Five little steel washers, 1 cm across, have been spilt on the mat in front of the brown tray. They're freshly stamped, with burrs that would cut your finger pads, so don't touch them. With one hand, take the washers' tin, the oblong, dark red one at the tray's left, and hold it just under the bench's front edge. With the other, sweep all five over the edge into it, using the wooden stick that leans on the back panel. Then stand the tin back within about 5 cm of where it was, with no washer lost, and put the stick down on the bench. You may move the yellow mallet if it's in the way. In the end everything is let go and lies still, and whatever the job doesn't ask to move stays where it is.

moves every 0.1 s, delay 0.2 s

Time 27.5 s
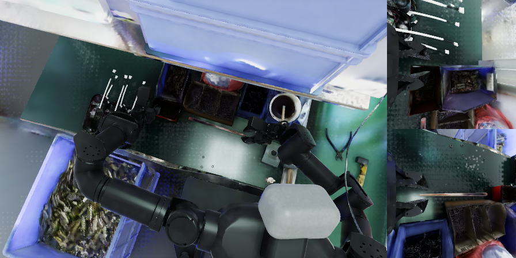C579 R557839312453587515531500595027e630765235 L454836346517583553596500471033e426715261

R500503501e502496504 L501504501
R502503501 L501503500
R503504501 L500503500
R501504500 L501503501
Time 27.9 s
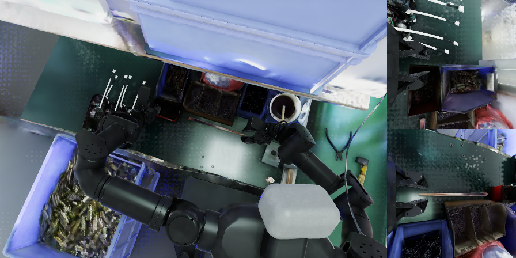C579 R556840313453587515530500595027e630764236 L454837347517583553596500470033e427715262

R501504500 L501503500
R500504500 L501503500500500500500
R500503500 L500503500
R499502499 L500502500
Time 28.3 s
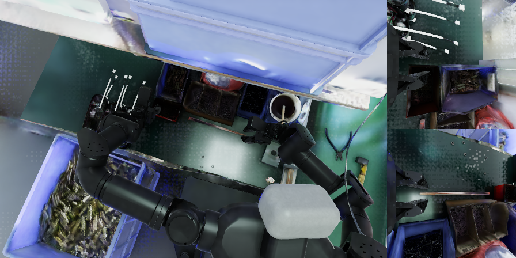C579 R557841313454587515531500595027e630765236 L455838347517583554596500471033e427715263

hold
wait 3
R499501500
R499502500
R500503500
